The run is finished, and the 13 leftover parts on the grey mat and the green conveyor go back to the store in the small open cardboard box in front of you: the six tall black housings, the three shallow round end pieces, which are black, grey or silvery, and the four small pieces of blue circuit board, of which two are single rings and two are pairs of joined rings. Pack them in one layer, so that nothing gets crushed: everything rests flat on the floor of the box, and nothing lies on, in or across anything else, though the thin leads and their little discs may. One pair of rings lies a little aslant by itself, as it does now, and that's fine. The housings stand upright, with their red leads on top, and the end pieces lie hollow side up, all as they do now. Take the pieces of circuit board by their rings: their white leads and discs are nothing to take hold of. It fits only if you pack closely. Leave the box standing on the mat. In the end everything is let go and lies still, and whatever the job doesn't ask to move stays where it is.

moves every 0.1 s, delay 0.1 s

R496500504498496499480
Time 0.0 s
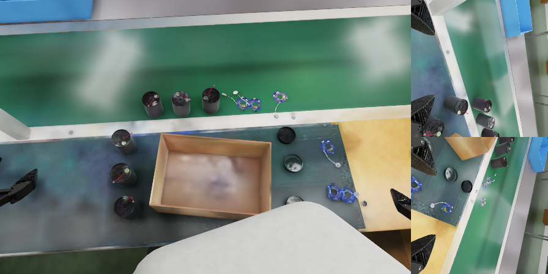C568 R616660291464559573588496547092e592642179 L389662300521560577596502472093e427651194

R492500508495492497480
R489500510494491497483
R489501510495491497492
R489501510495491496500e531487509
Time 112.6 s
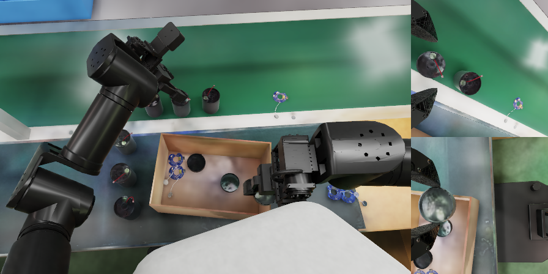C568 R536673282500600501400500499058e620596270 L481682365541587527556500417075e436625270

R484500500500501500500
R484500500
R484500500
R485500500500500500500e487496512
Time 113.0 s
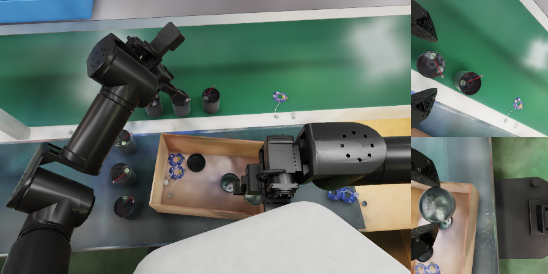C568 R530673282500600501400500501058e615598275 L481682365541587527556500417075e436625270

R485500500500501500500e487494512
R486500501
R485501500500501500500
R485501500
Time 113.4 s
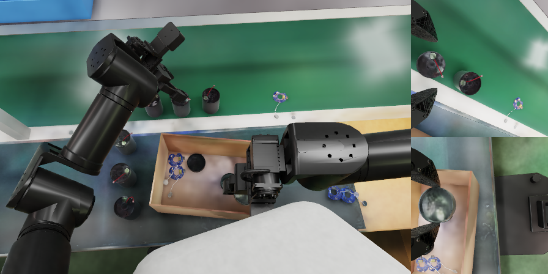C568 R524673283500600501400500502058e609597279 L481682365541587527556500417075e436625270

R485501500
R485501500499501500500
R485500499e485494510
R485500500e485492510
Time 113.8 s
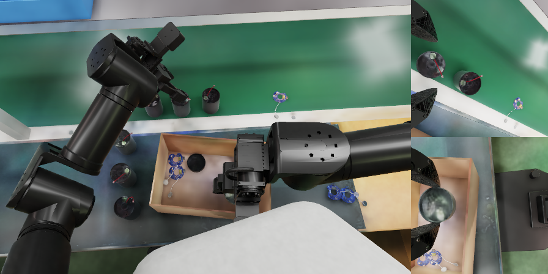C568 R518673283500600500400500504058e604598282 L481682365541587527556500417075e436625270

R486500501
R486501501501501500500
R487500500
R489501499
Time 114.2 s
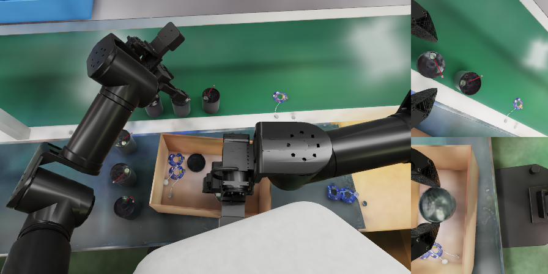C568 R513673283500600501400500505058e598597286 L481682365541587527556500417075e436625270

R490501499499501500500e488493506
R490501500e489492506
R492500502
R492500501
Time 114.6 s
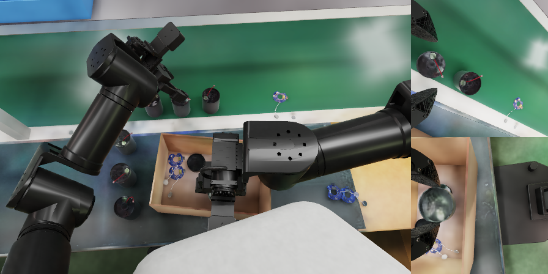C568 R509674283500600500400500506058e594596288 L481682365541587527556500417075e436625270

R493500500
R493500500501501500500
R494500500
R495500499e493492504
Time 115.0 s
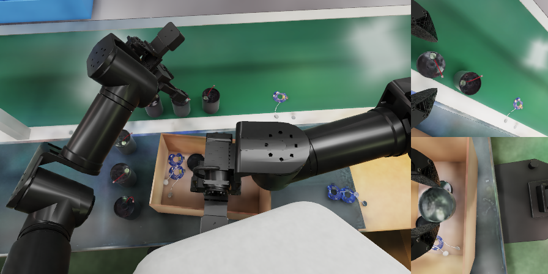C568 R506674283500600500400500507058e591596289 L481682365541587527556500417075e436625270

R496501499e494491504
R496500501
R496500501
R497500500
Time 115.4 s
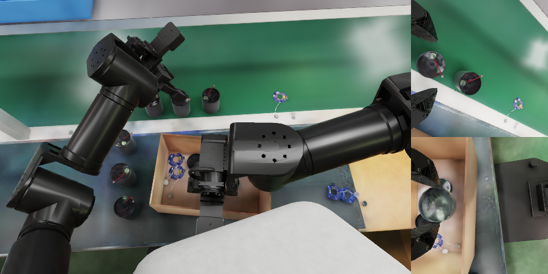C568 R504674283500600501400500507058e589594290 L481682365541587527556500417075e436625270

R497500500
R496500500
R495500500500501500500
R495500500
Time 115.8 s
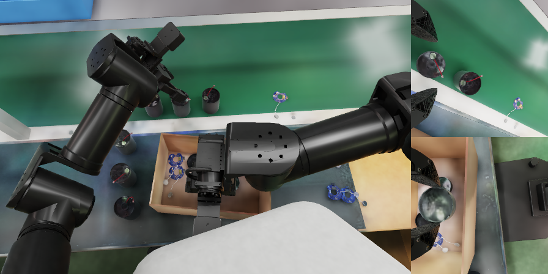C568 R503674283500600501400500507058e587594290 L481682365541587527556500417075e436625270

R495500499e495494502
R496500499e495494502
R496500501
R497500501
